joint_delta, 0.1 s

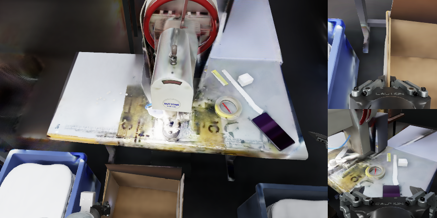R joints -128 28 104 113 64 -34 -35, 422 -436 231, 76 34 -55, 40 -92 0, 101. L joints 151 33 -57 -107 -108 -11 -26, 375 298 -167, 45 -10 -89, -17 -99 3, 9. Camera 120 89 860, 56 -7 -83, -13 -99 0

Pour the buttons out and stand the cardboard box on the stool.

L499500499499493503500536
